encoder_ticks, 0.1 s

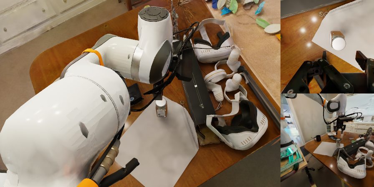R joints -24 20 -11 -105 7 125 -104, 527 -358 184, 0 0 -100, -91 42 0, 64. Camera 128 -244 866, 52 -5 -85, -32 -94 -13
1773,2274,1919,857,2126,3471,866,64

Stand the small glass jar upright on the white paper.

1778,2266,1916,848,2125,3473,868,64
